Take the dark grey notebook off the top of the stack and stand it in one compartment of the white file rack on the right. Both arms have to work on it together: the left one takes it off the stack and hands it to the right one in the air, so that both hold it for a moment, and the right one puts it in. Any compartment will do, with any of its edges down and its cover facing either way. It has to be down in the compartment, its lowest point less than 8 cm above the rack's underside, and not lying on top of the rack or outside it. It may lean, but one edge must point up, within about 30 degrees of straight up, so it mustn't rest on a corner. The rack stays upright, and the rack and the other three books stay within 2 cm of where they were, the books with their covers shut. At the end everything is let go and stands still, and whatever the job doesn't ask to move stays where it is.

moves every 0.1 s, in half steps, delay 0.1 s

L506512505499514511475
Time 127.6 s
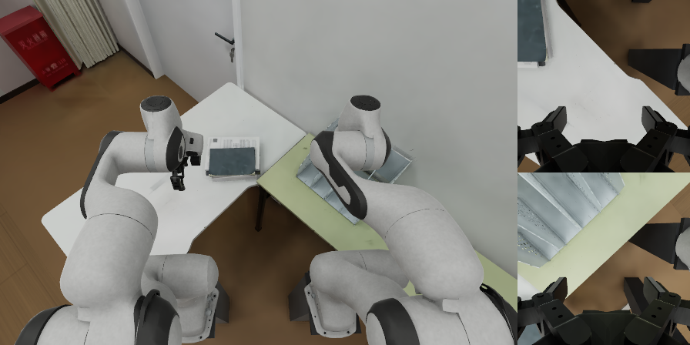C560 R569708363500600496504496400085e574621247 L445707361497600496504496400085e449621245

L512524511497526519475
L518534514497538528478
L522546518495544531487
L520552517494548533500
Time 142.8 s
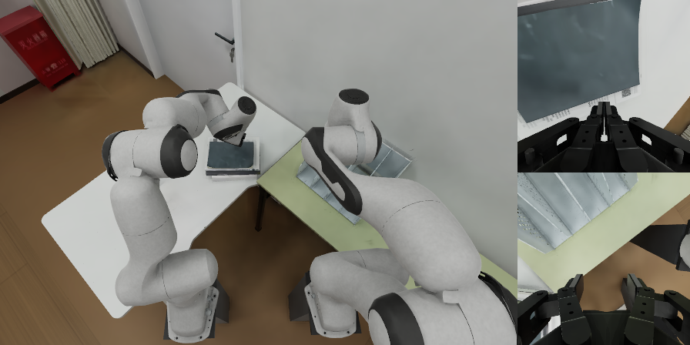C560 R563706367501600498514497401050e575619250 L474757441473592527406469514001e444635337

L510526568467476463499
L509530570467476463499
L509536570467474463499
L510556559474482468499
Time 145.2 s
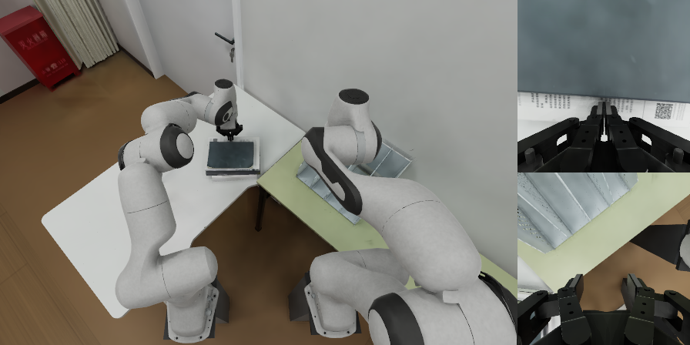C560 R563706367501600498514497401050e575619250 L475777454500600498400500494001e437661355

L501508507
L498504504
L499504502
L499504502
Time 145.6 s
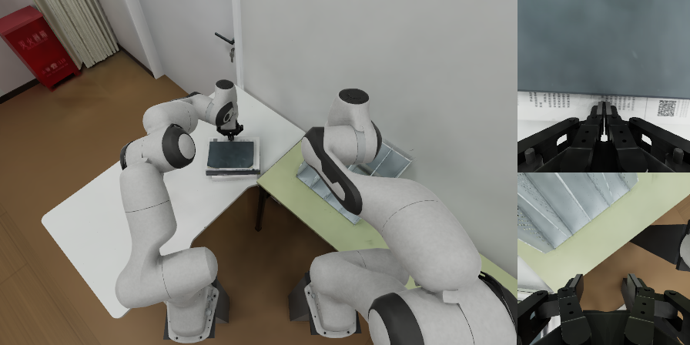C560 R563706367501600498514497401050e575619250 L475778455499600499400499495001e437662355

L498500499
L499494497503500499499
L498494486
L498494474
L497494458
L497494445
L496494433
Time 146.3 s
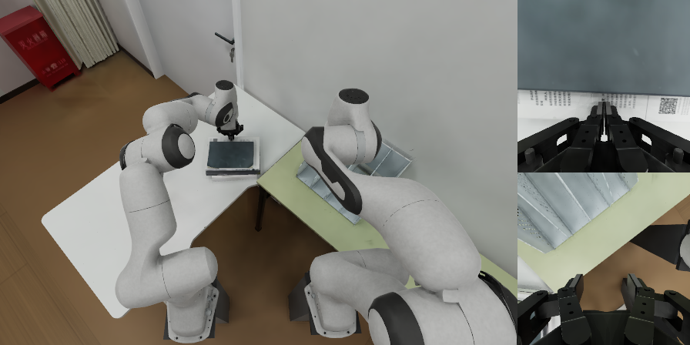C560 R563706367501600498514497401050e575619250 L476777455500600501400500496001e437661355

L496494424
L495494427495496502499
L493496427495496502499
L492496428495494502499
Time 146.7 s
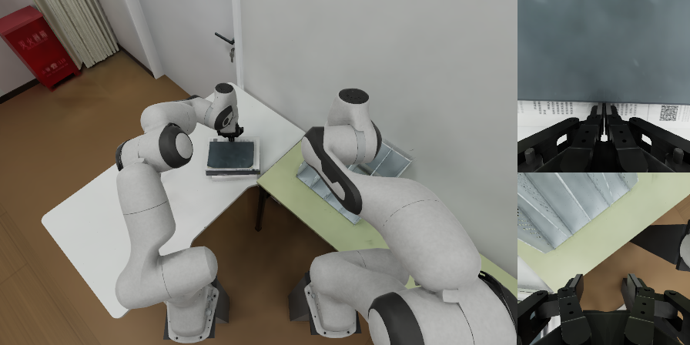C560 R563706367501600498514497401050e575619250 L476777452500600502400500498001e436659353

L492496428495494502499
L492496433495494502499
L492496433495494502499
L492496433495494502499
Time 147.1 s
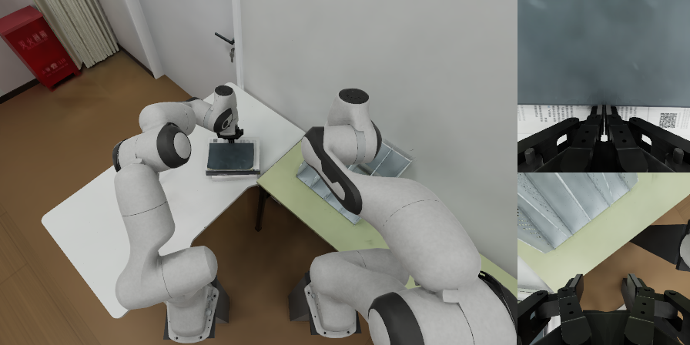C560 R563706367501600498514497401050e575619250 L476777449501600502400501498001e435657352

L493496431495492502499
L493496431494492504499
L493496436494494504499
L492496442494494504499
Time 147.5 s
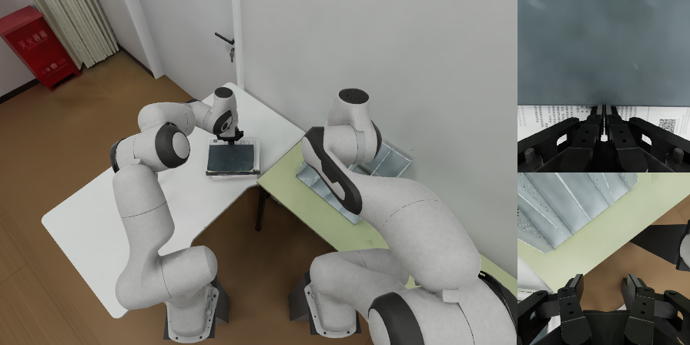C560 R563706367501600498514497401050e575619250 L476777446501600503400501498001e435655351

L492496446495494502499
L492496451495494502499
L491496452495494502499
L491496452495494502499
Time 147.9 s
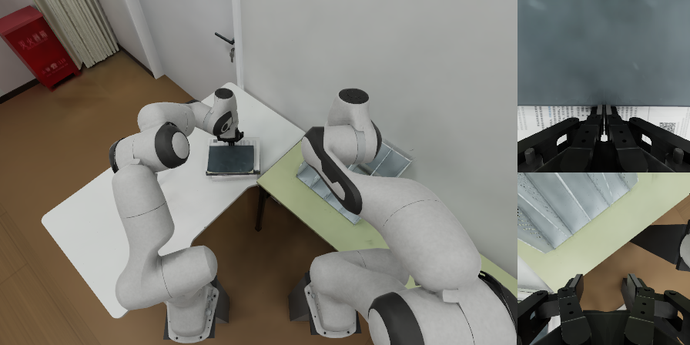C560 R563706367501600498514497401050e575619250 L476777445501600502400501498001e435654350

L492496455495494502499
L496496464
L502500474
L506502485
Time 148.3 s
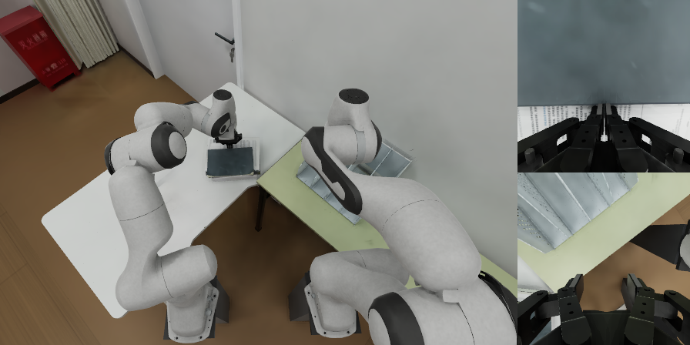C560 R563706367501600498514497401050e575619250 L474776440500600500400500494001e434651349

L507504495
L506504501
L504504505
L502504505
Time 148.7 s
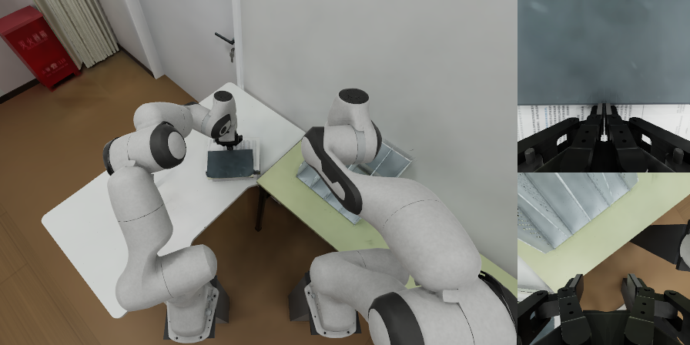C560 R563706367501600498514497401050e575619250 L475776439499600500400499495001e434650348

L502504505
L502504505
L502504505
L502504505
L502504505
L502504505
L502504505
L502504505
L502502505
L502502505
L500500504
L500498504
L500498504
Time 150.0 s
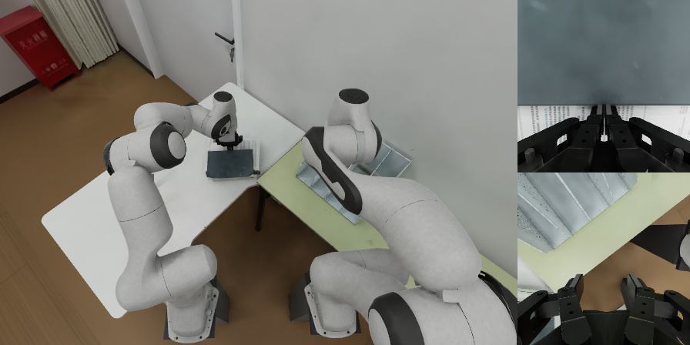C560 R563706367501600498514497401050e575619250 L475777439500600500400500494001e434651348

L500496504
hold
hold
hold
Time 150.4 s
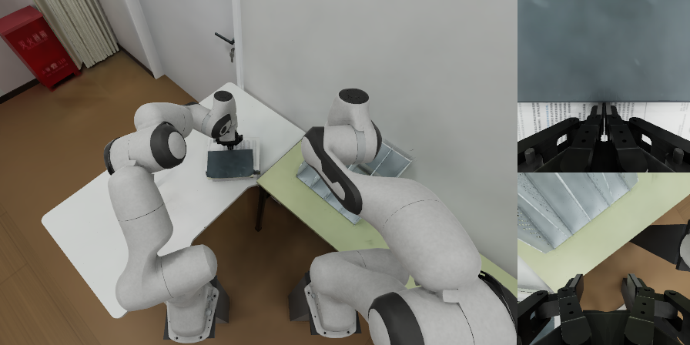C560 R563706367501600498514497401050e575619250 L475777440500600500400500494001e434651348

L497502496
L497502496
L497454496499502502540
L497408496499502502540
L497366492501504503540
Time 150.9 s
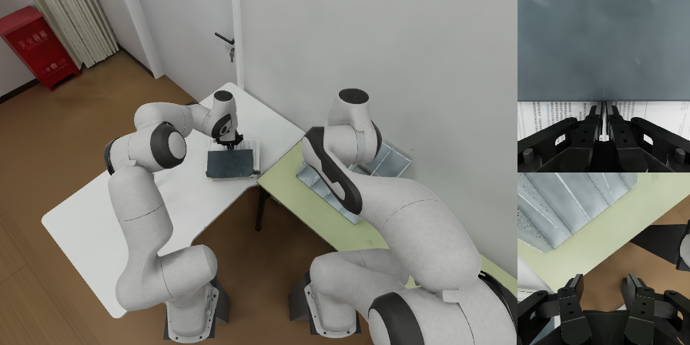C560 R563706367501600498514497401050e575619250 L476775441500600501400500495013e434649347

L496336482502506505540
L492370458508516515539
L491418435513524523530
L493470413516532531521
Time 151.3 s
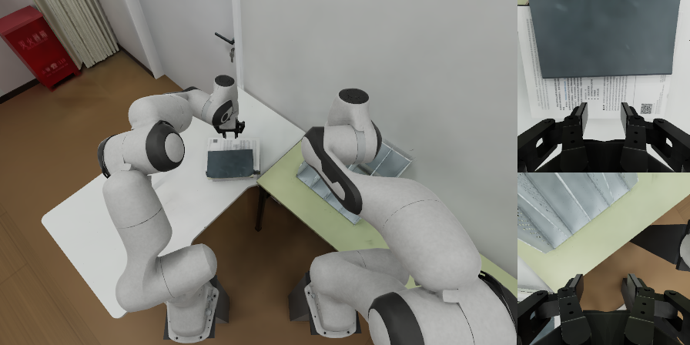C560 R563706367501600498514497401050e575619250 L476757443496600506400496499043e436642342

L492504406519534532513
L493514409524534532500
L491514412526532533500
L488508415526532533500
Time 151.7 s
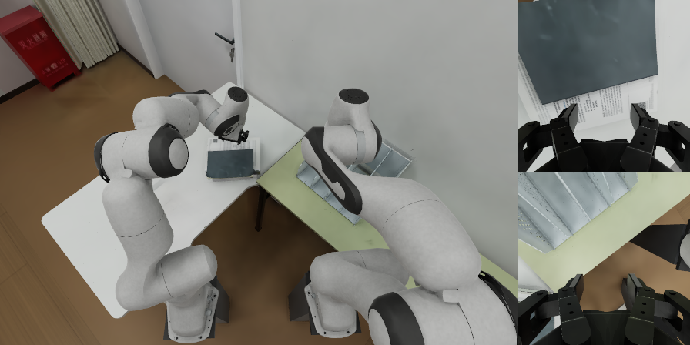C560 R563706367501600498514497401050e575619250 L477758433481596519404478518060e441633335

L488500418526532532500
L487498419528530533500
L487496419529530531500
L490498418527530530500
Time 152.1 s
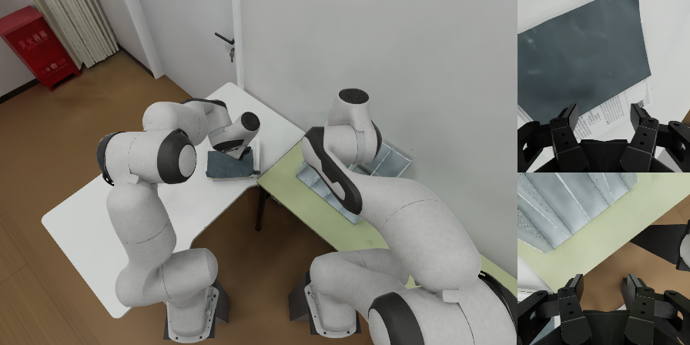C560 R563706367501600498514497401050e575619250 L477760426471590533413461530060e446629330

L491498417526530529500
L492498419526530529500
L489498420526530529500
L484496422526530532500
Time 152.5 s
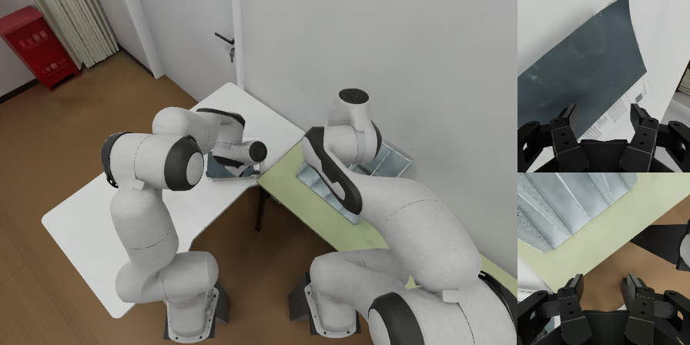C560 R563706367501600498514497401050e575619250 L479762416466578553429442539060e451626326

L484496422528530533500
L483496424528530533500
L483496424529530531500
L485496425529530531500
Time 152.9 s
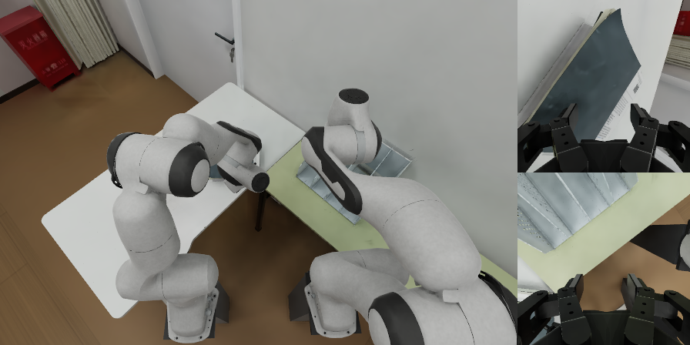C560 R563706367501600498514497401050e575619250 L479764409465566566445428542060e455625324

L485496425529530531500
L486496423529530531500
L487500424527532530500
L488500440519522521500
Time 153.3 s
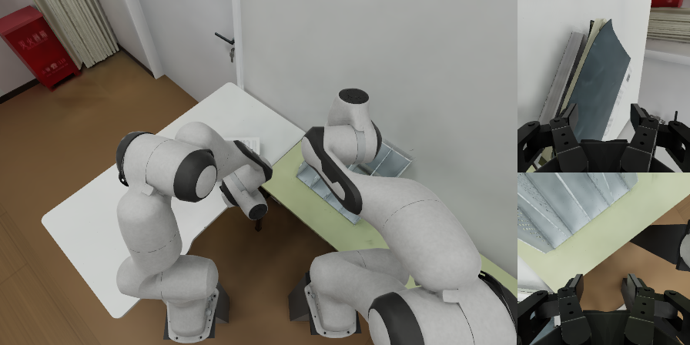C560 R563706367501600498514497401050e575619250 L479764401468550580464415539060e459625323

L488504444517520520500
L489504452517518520500
L488504453518518518500
L487506460511512513500
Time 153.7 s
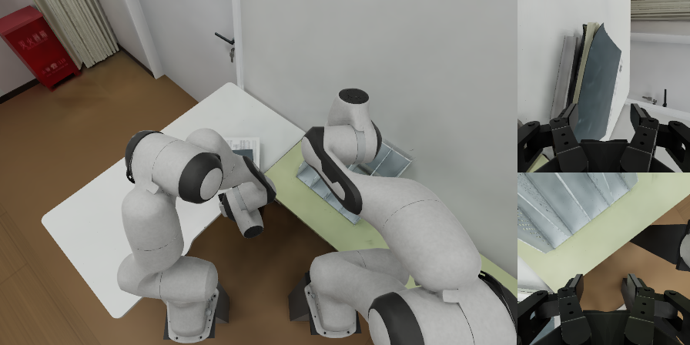C560 R563706367501600498514497401050e575619250 L480765395474539588479408534060e462626324

L486508461509510509500
L485504468509510509500
L482502469511510510500
L482504466510510512500
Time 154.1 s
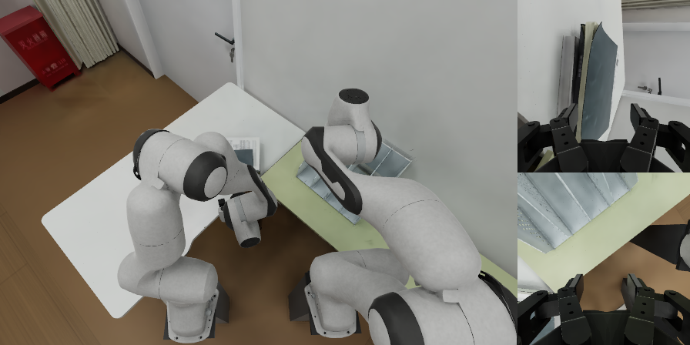C560 R563706367501600498514497401050e575619250 L481765392479532592488406530060e465629326

L483506464510510512500
L482506466508508511500
L481504472505506507500
L479502480
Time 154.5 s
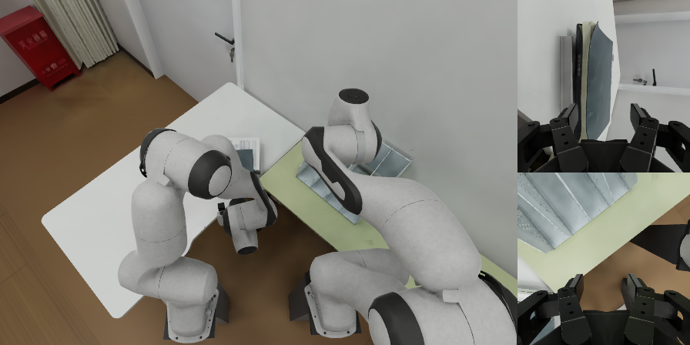C560 R563706367501600498514497401050e575619250 L481766389482528594494404527060e466631328

L478500486
L477496488
L477496488
L478498486
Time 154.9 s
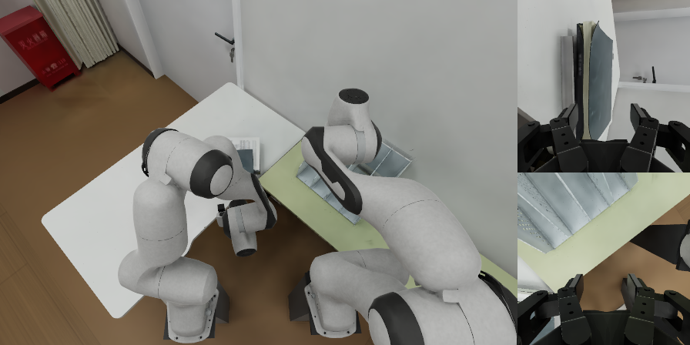C560 R563706367501600498514497401050e575619250 L481767388482527595495404527060e467631329

L480498487
L487496491
L494496495
L500494500
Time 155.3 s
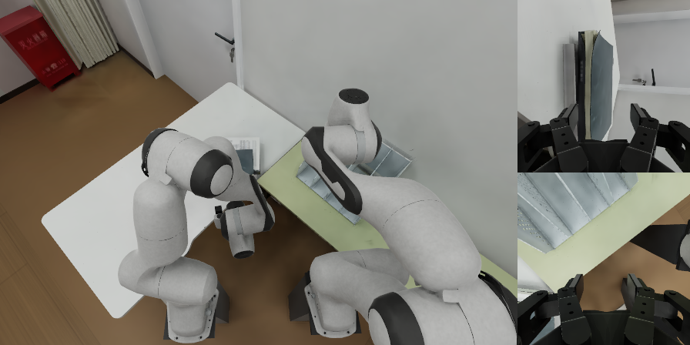C560 R563706367501600498514497401050e575619250 L479767387482527594495404527060e467631329

L502494501
L501494503
L501496503
hold
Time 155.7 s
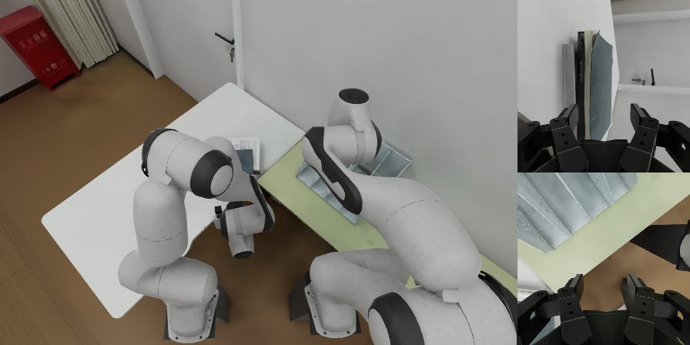C560 R563706367501600498514497401050e575619250 L479766387482527595495404526060e467631329

hold
hold
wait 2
L496520521509498500500
L493538544519498503500
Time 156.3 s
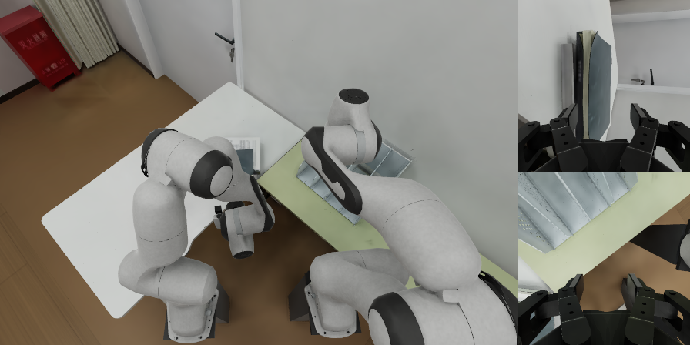C560 R563706367501600498514497401050e575619250 L478766387482526595495403525060e468632330

L493552557525498504500
L494566564521496504500
L495568563514496503500
L495560558510496503500
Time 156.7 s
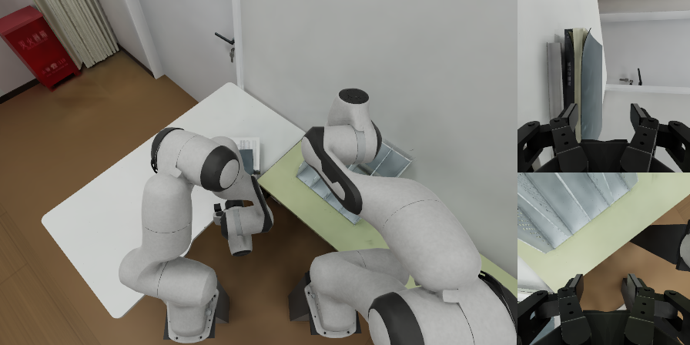C560 R563706367501600498514497401050e575619250 L477769395482515597497401514060e470639337

L498544548508496502500
L499530542506496501500
L500522536
L500518531
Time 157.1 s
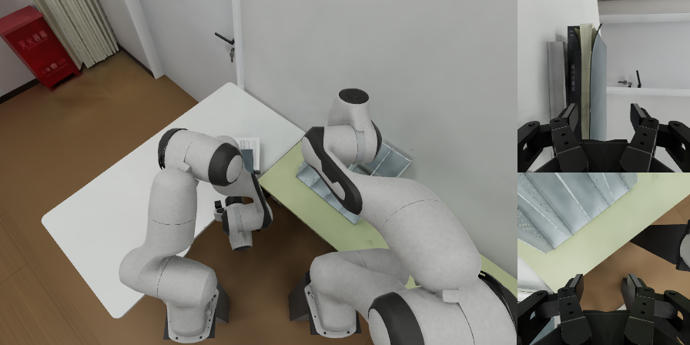C560 R563706367501600498514497401050e575619250 L476772400481512597497401512060e471645342

L499518529
L498520526
L498522526
L498524526
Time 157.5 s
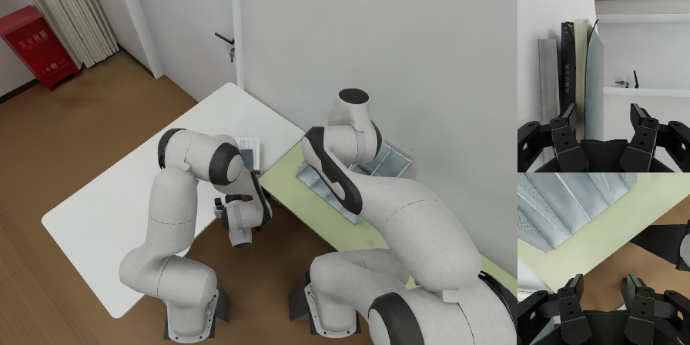C560 R563706367501600498514497401050e575619250 L475772404481510598497401510060e470646342

L500524522
L501526516
L501526512
L500526509495498502500
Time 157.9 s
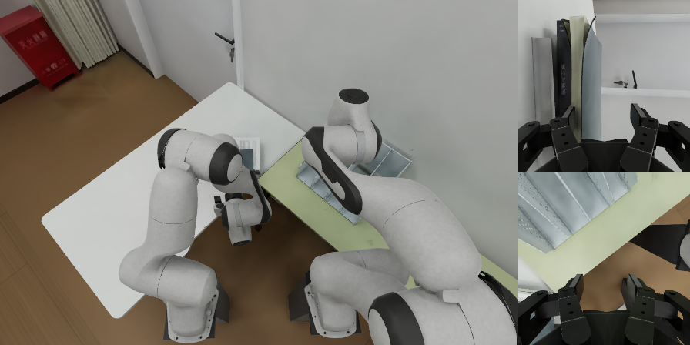C560 R563706367501600498514497401050e575619250 L475771406481509598497400509060e470646343

L501526507495498502500
L501526507
L501522507
L499518506
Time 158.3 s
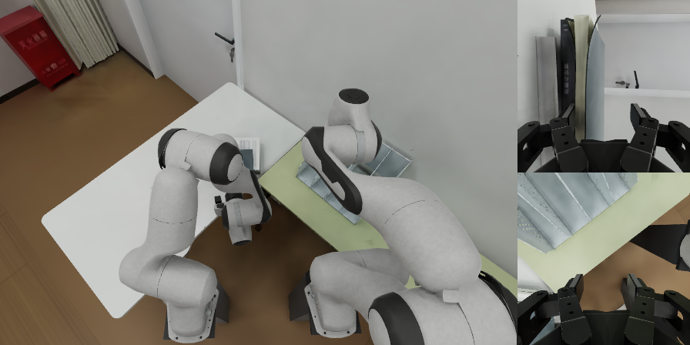C560 R563706367501600498514497401050e575619250 L475773406481510598496401510060e470647343

L500510504
L498504504
hold
L497496501
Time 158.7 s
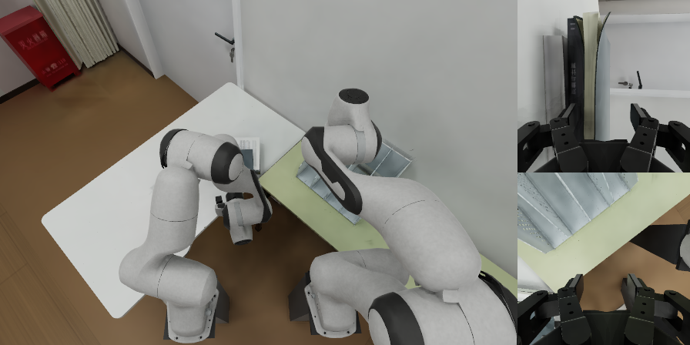C560 R563706367501600498514497401050e575619250 L475775407480511597497401511060e470649344

L498496499
L501496498
L502496496
L502496496
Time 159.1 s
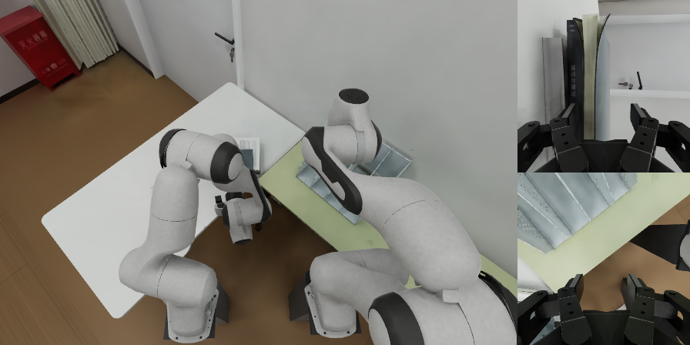C560 R563706367501600498514497401050e575619250 L475775407480511597497401511060e470649345

L502496496
L502496496
L502496496
L501496498
L499496497
L498496499
L498496499
L498496499
L499496497
L499496497
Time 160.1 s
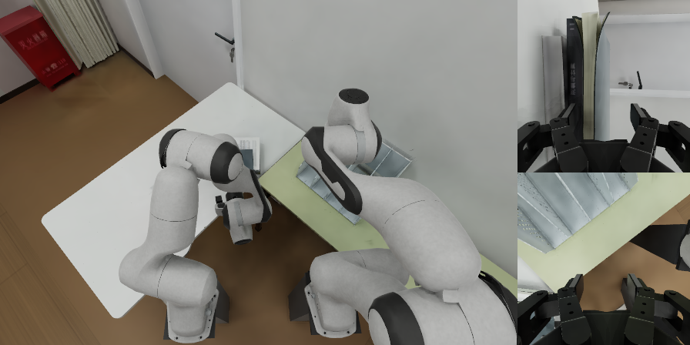C560 R563706367501600498514497401050e575619250 L475775407480511597497401511060e470648344

hold
hold
hold
hold
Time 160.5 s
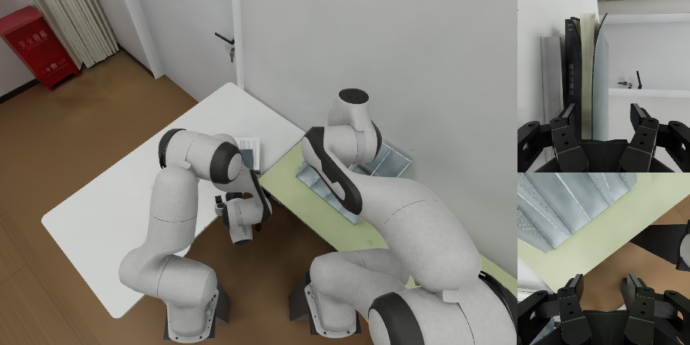C560 R563706367501600498514497401050e575619250 L475774407480511597497401511060e470648344

hold
L499502502500500500460
L499502502500500500460
L499502502500500500460
L500502500500500500460
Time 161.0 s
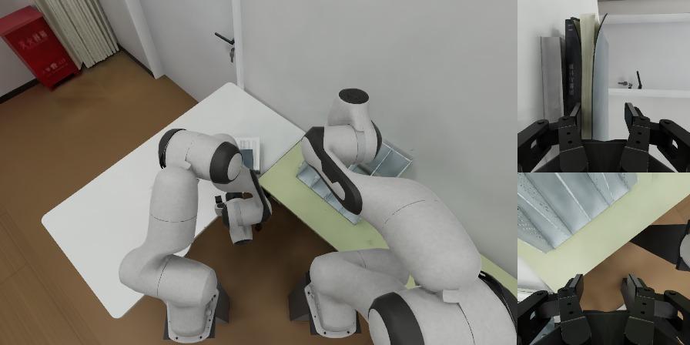C560 R563706367501600498514497401050e575619250 L475774407480511597497401511043e470648344

L500502500500500500461
L499500502500500500471
L499500502500500500480
L499498502500500500489
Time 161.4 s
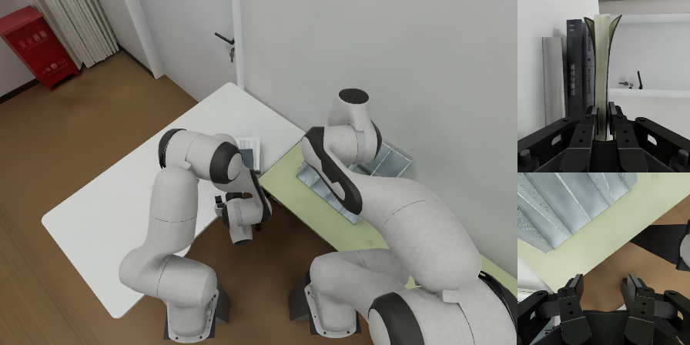C560 R563706367501600498514497401050e575619250 L475775407480512597497401511009e470648344

L499500502500500500491
L499500502500500500492
L499500502500500500492
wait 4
L499482502
L499466502
L501438498
L501410494
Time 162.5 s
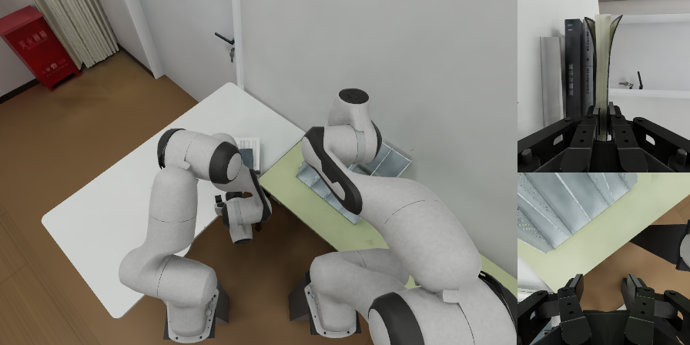C560 R563706367501600498514497401050e575619250 L475774407480512597497401512008e469646343

L501408489
L506398483501496489492
L509394478502490479492
R477494518500488500500 L513410475501488471492
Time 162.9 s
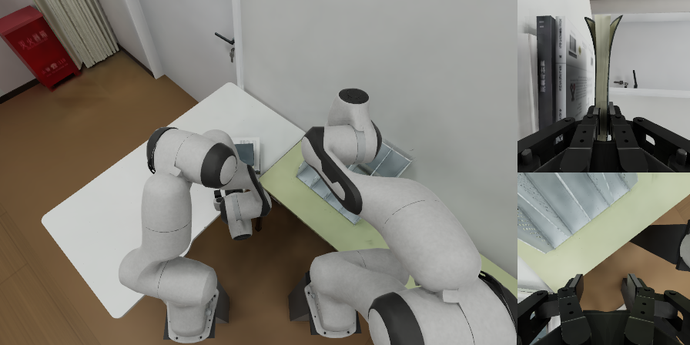C560 R563706367501600498514497401050e575619251 L476762408480514597494401513008e467636334

R453488534499478502500 L515424476502486465492
R431482552499468502500 L513442475501486462492
R440486550499472502500 L505462478501488471492
R434486558497470501500 L504468479501488471492
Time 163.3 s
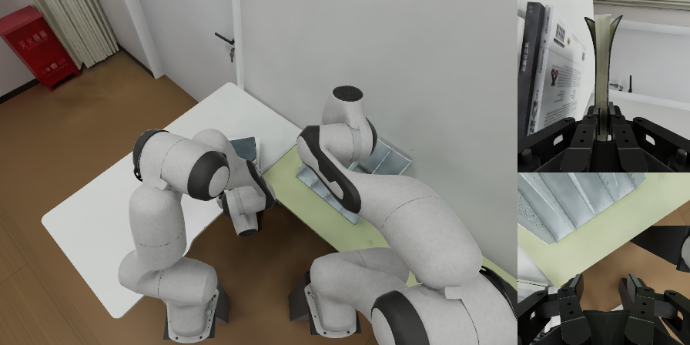C560 R558704369502600498522498402050e576618252 L479754406478517596481403513008e465628325

R430488563496466503500 L506470480503486468492
R419486571496462503500 L508468480503484463492
R412484576495460504500 L513464480502484461492
R405484579495458504500 L515460480502484461492
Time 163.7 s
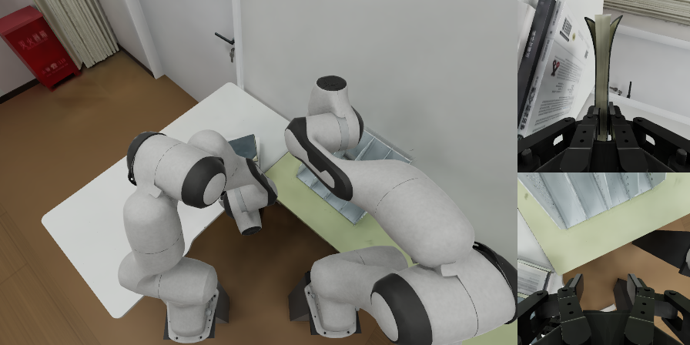C560 R549701375502600499537498407050e576616260 L480751405475521595468406513008e464624320

R408486579495458506500 L514458482502484461492
R406486578495458506500 L512458481503482459492
R406486578493456505500 L513458480503482459492
R412486571493460505500 L512460481502482461492
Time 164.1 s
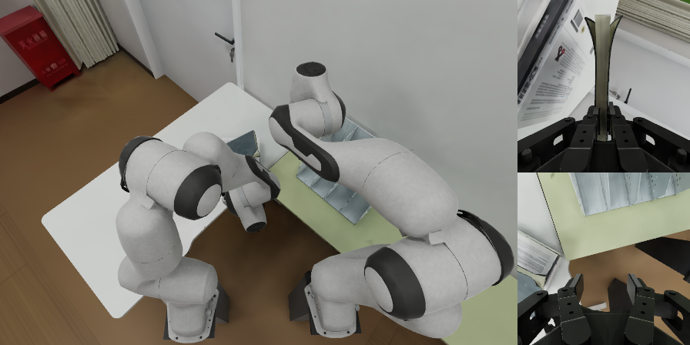C560 R536698385502600499556498417050e574613273 L484747403473528592449415511008e462620312

R410486571493458505500 L515460480503482459492
R408486570493456505500 L515458480503482459492
R418488564493458505500 L514462482504482462492
R415486564491456504500 L516460481503482459492
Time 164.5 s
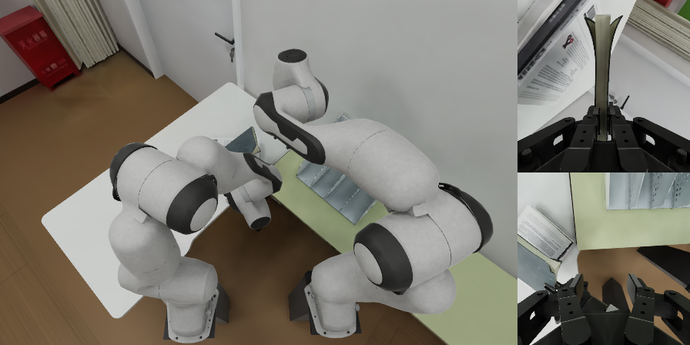C560 R524695392502600499572498430050e570613283 L486743401473533590434425508008e461617305

R413486568491452504500 L516460481502480456492
R424490560493460505500 L515464483502484461492
R422490564493456505500 L517460484503482459492
R420490564494450504500 L520456483503480454492
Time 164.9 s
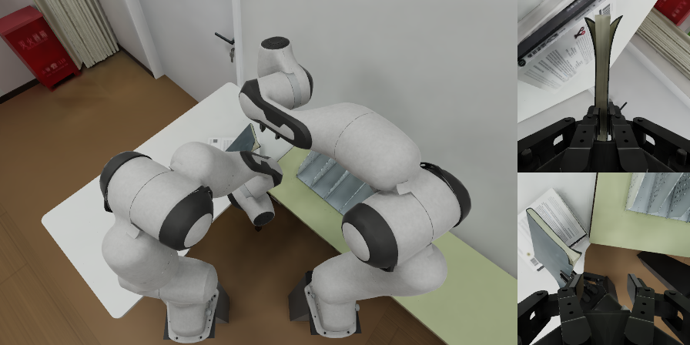C560 R516693398501600498583498444050e567613292 L489739400473539588423436505008e460615299

R417488565494444504500 L521454481501476449492
R416488567494440504500 L525450481502476445492
R438496556495456502500 L518458487503482459492
R446498553495456502500 L517458489503482459492
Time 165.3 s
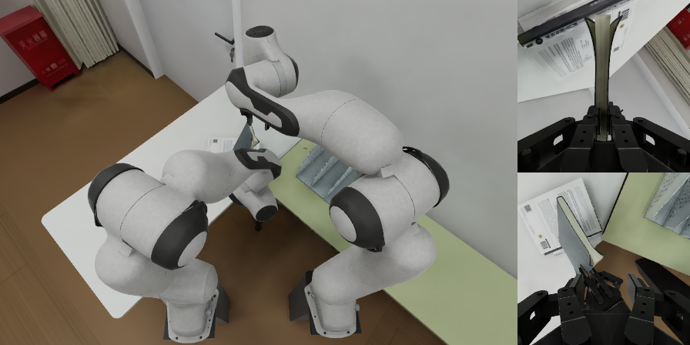C560 R505690404500600497594499466050e563615301 L492734397475545586411454499008e459614291

R454498550495454502500 L515462488502480456492
R463498542496460500500 L511472488501482462492
R466500539496460500500 L513470489501480462492
R468500535496460500500 L513470489501480462492
